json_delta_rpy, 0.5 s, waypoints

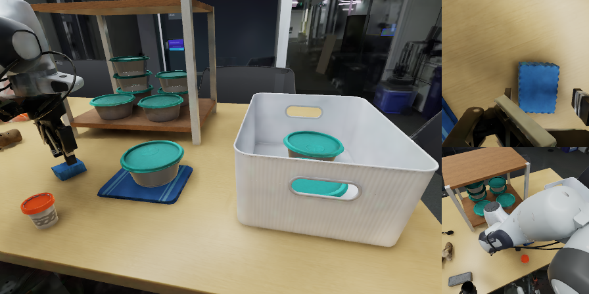R 355 321 46, 0 0 -100, -2 100 0, 70. Camera 174 -316 338, 71 54 -46, 59 -80 -2

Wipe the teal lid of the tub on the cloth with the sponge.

{"arm": {"position": {"x": 2.6, "y": -2.2, "z": -21.7}, "rotation": {"roll": -0.1, "pitch": 0.1, "yaw": 0.0}, "grip": 0.80}}
